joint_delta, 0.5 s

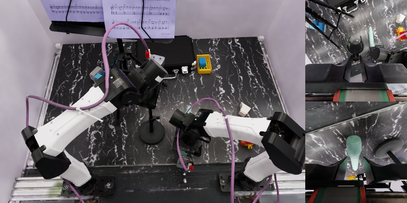R joints 55 85 48 -44 -6 -111, 172 -88 44, 0 15 -99, 23 96 15, 55. L joints -56 88 101 -70 -20 -29, 225 50 286, 58 -22 -79, -36 -93 0, 29. Camera -176 22 945, 51 2 -86, -2 -100 -4

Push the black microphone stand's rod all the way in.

R408412500544368518501 L517513334554548500471
